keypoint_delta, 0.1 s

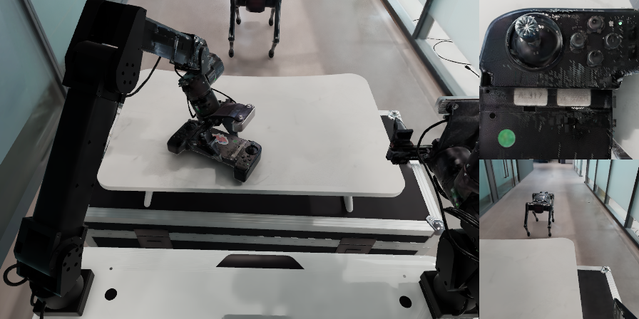R 327 403 442, 0 12 99, 100 -3 0, 88. L -24 593 564, 40 88 -25, -46 -4 -89, 79. Camera 619, 1 75 66, 100 -1 0

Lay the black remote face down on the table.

L501504500518501535481499462
